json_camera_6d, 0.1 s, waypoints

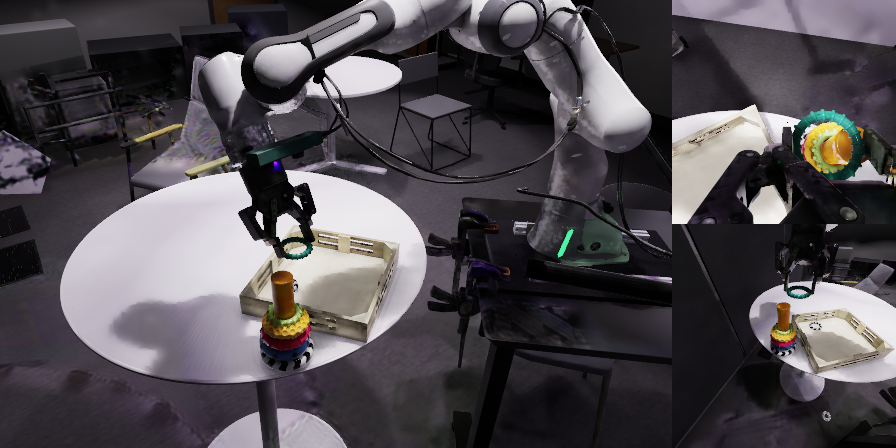R -71 39 891, 40 91 9, -72 38 -59, 64. Camera 741, 0 -85 -53
{"arm": {"position": [-0.071, 0.039, 0.891], "rotation": [0.567, -0.171, -0.806, -0.718, 0.376, -0.586], "gripper": 0.064}}

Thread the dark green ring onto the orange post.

{"arm": {"position": [-0.093, 0.066, 0.877], "rotation": [0.545, -0.185, -0.818, -0.738, 0.357, -0.573], "gripper": 0.045}}
